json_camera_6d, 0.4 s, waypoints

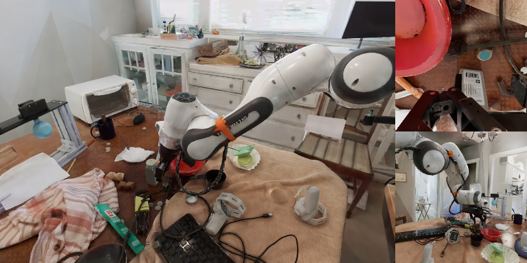R -133 163 812, -27 77 57, -27 51 -82, 65. Camera 625, -1 -86 -51
{"arm": {"position": [-0.133, 0.163, 0.812], "rotation": [0.924, 0.378, -0.066, -0.268, 0.512, -0.816], "gripper": 0.065}}

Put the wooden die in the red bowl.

{"arm": {"position": [-0.136, 0.171, 0.818], "rotation": [0.933, 0.356, -0.053, -0.239, 0.501, -0.832], "gripper": 0.038}}
